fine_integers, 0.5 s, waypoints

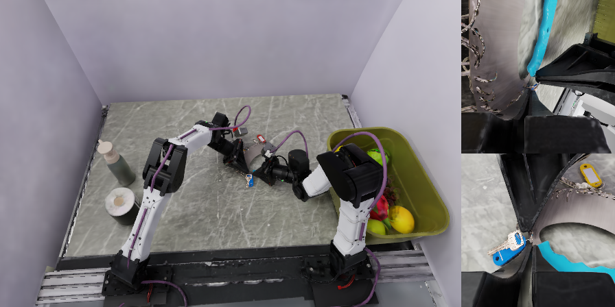R 351 -90 28, 49 81 -33, 85 -53 -4, 2. L 370 -55 27, -26 -79 -55, -23 -50 83, 2. Camera -141 19 881, 57 -2 -82, -6 -100 -2
35071,-8993,2774,-19107,-10235,-13326,190,37021,-5474,2738,21165,-4064,-1506,187

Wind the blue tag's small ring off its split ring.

35195,-8721,3642,-18715,-10368,-13561,0,38667,-4718,-84,21663,-3755,-1304,0
